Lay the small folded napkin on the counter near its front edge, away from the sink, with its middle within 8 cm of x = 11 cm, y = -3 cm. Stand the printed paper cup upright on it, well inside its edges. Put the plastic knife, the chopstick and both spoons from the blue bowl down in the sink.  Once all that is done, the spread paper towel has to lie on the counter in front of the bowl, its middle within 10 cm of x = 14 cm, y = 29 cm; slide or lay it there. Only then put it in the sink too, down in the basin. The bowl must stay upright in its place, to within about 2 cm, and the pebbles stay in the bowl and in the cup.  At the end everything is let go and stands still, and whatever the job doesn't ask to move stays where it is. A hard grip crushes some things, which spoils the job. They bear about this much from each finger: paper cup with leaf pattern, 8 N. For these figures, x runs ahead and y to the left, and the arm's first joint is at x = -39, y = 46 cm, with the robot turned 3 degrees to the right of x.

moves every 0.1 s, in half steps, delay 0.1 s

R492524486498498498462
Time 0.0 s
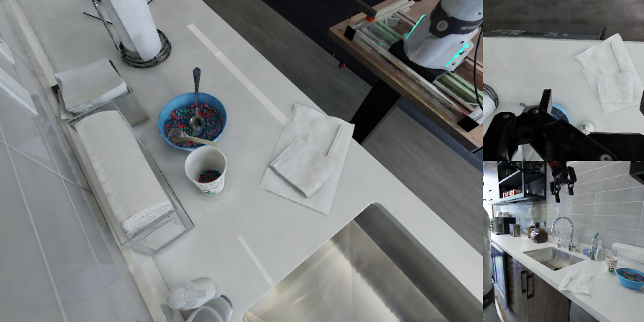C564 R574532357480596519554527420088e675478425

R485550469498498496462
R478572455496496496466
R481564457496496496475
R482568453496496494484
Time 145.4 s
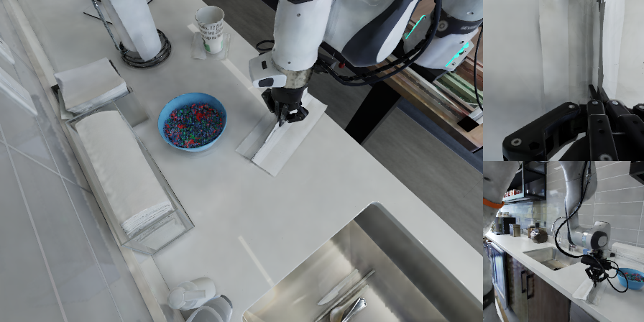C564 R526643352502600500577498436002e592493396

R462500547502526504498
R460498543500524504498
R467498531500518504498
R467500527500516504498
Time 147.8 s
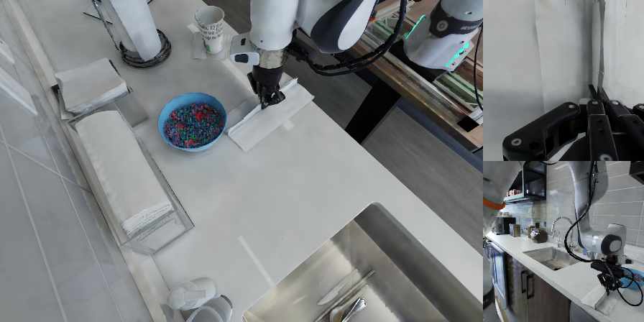C564 R516645366501600500562500422002e588495400

hold
hold
hold
hold
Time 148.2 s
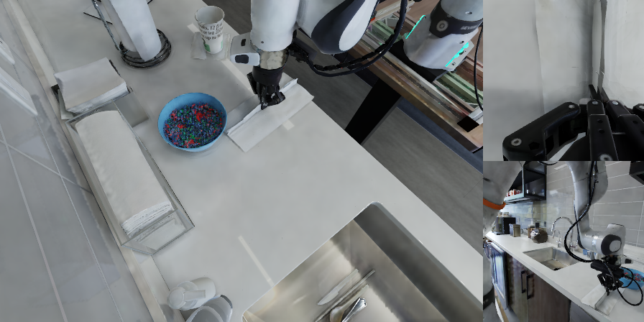C564 R516645366500600501563500422002e588495400

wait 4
R502508500498500500540
R502512500498500500540
R504514500500500500540
R508516500500500498540
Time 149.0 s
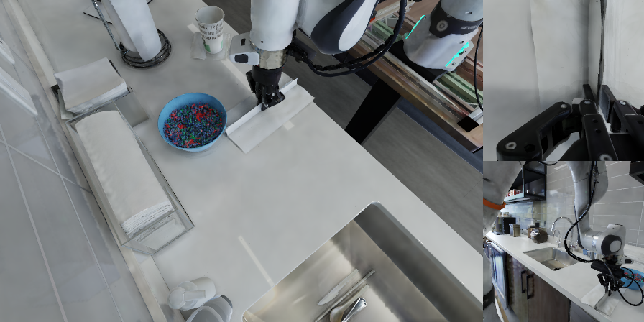C564 R515645366499600500563501422018e588495400

R510518498500500496540
R512518496500500496540
R516518493500498496531
R518518491498498496523
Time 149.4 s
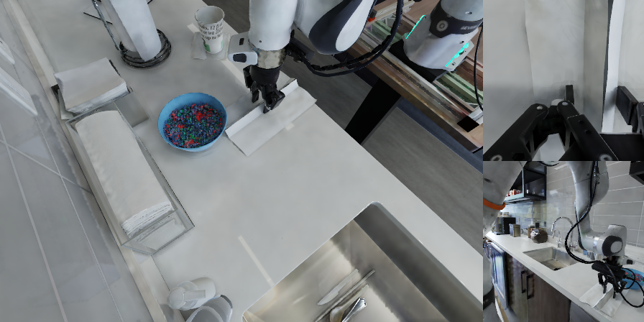C564 R514646367499600500562501422052e588496400

R518516491498498496514
R516512493500500496506
R516510493
R516510493
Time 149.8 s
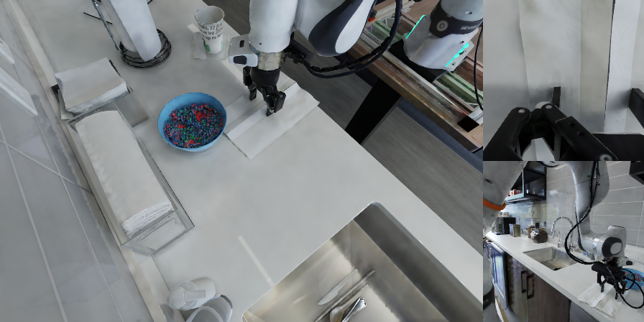C564 R514647367499600500563501422071e587497400

R516500493
R516494493
R516480493
R516468493
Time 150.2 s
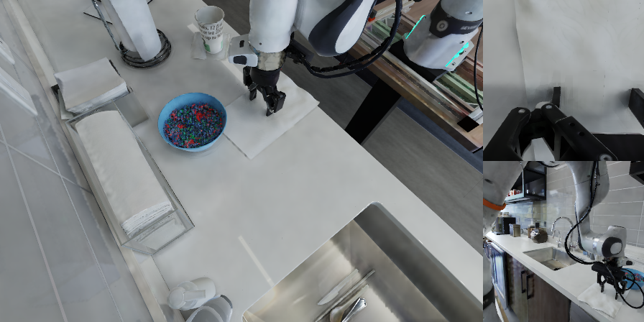C564 R514647367499600500563501422071e587497400

R516446493
R516426495
R516428499
R518438503
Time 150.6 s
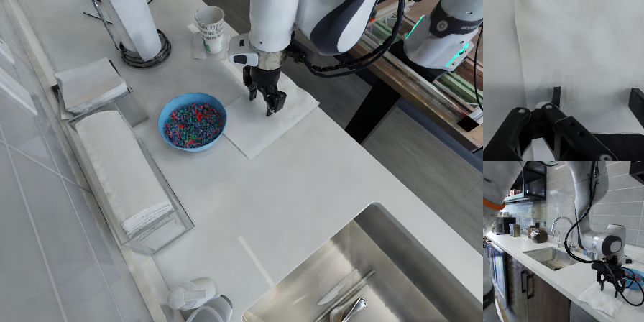C564 R513643366498600500563501423071e588496400

R520452507
R524464507498502494500
R524470507498502494500
R524470507498502494500
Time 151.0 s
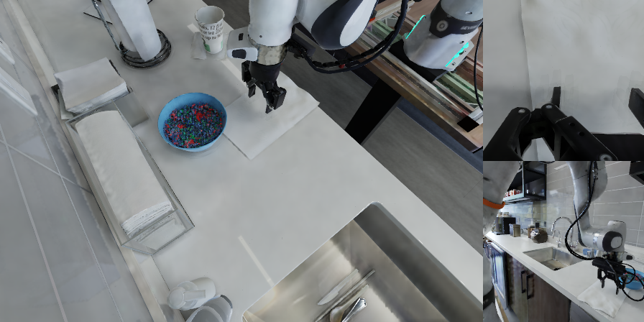C564 R513641366498600501563502422071e590493400

R520470507
R516476505
R510484502
R506494500
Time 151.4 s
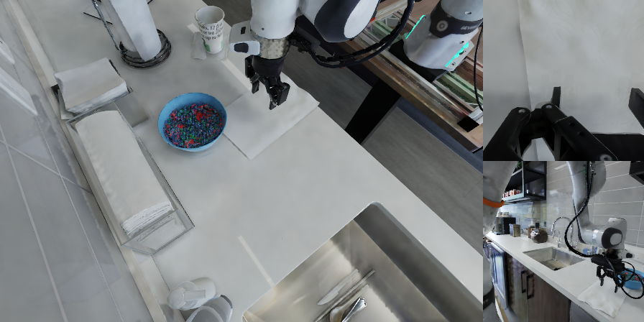C564 R516637366500600500562500422071e592491401

R500502500
R498506500
R496506498
R494506498
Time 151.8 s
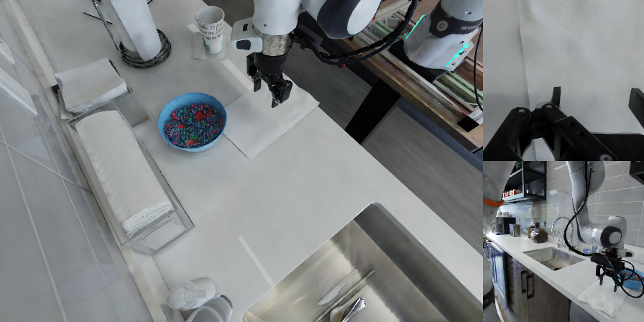C564 R517637367500600500563500422071e593490401

R494506498
R494506498
R494506498
R494506498
R494506498
R494504498
R492502498
R492502498
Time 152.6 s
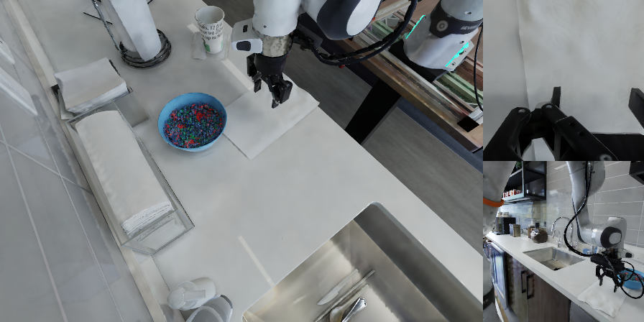C564 R517637367501600500563500422071e593491401

R494500498
hold
hold
hold
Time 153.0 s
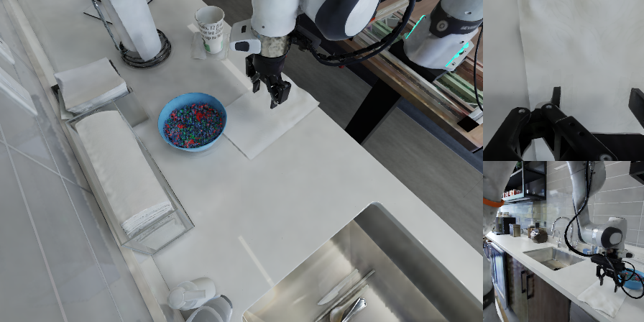C564 R516637366501600500563499422071e592491401

hold
R498516496500496500500
R498530492500492500500
R496536490500492500500
R496538490502494500500
R494534492
R494528494
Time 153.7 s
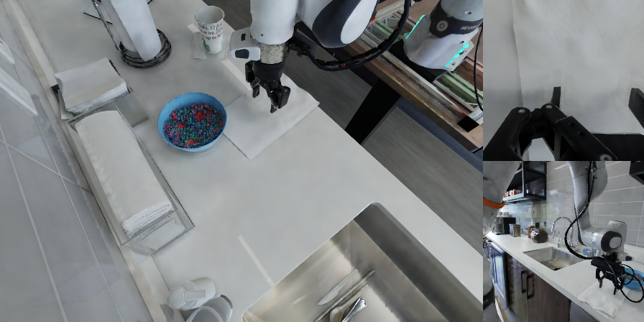C564 R516642365502600499564498424071e590494401

R492522498504496502500
R492520502504496504500
R492516504504496504500
R494516504504496504500
